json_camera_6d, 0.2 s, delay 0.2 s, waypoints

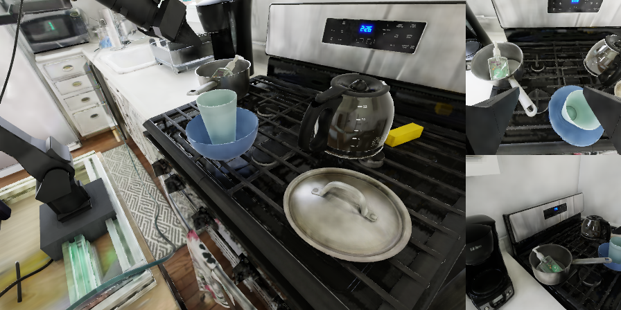R -98 -246 482, 69 19 69, 57 45 -69, 86. Camera 367, -11 -78 -61
{"arm": {"position": [-0.098, -0.246, 0.482], "rotation": [0.445, -0.872, -0.203, 0.567, 0.450, -0.690], "gripper": 0.086}}

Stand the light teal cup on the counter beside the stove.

{"arm": {"position": [-0.071, -0.208, 0.490], "rotation": [0.579, -0.807, -0.116, 0.476, 0.450, -0.755], "gripper": 0.038}}
